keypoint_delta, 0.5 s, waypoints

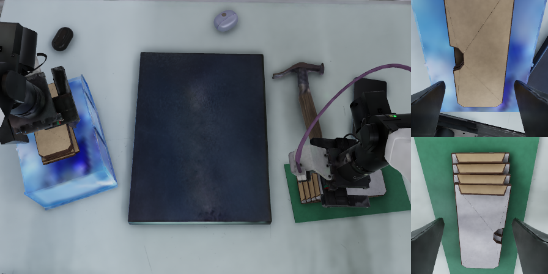R 268 837 252, -33 94 -4, -8 1 100, 83. L -294 716 323, -12 94 32, 94 0 34, 84. Camera 880, 0 92 39, 100 0 0

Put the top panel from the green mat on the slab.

R502509504498499497501499506 L518471510515493502521507513
